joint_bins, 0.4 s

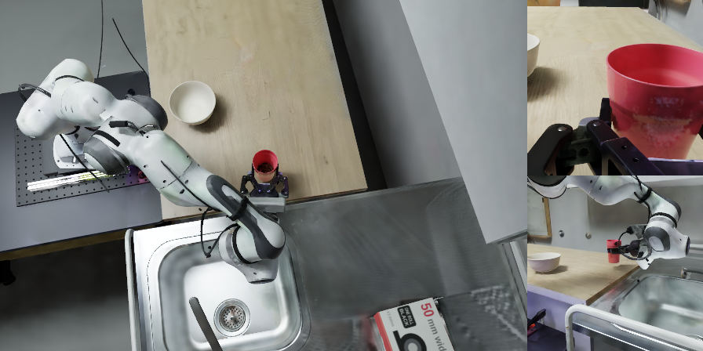R joints -40 52 -13 -76 66 63 41, 542 -256 96, 22 96 -16, 98 -22 0, 67. Camera 456 -682 1342, 6 30 -95, 98 -19 0

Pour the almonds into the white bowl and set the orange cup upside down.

128 128 128 129 128 127 128 79
